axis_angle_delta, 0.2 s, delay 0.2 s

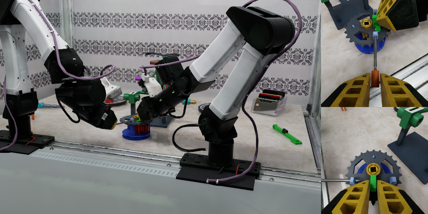R 143 -42 75, 38 73 -56, 88 -47 -1, 8. L 48 26 70, 69 -33 -65, -47 -88 -5, 11. Camera -865 -412 398, 92 29 -27, 30 -95 1

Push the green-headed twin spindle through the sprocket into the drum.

right position: -0.8 -1.4 -2.5; rotation: -0.89 0.46 0.00 5.5; gripper: 0.0
left position: 0.7 -0.5 -0.1; rotation: -0.50 -0.86 -0.09 3.2; gripper: 0.9
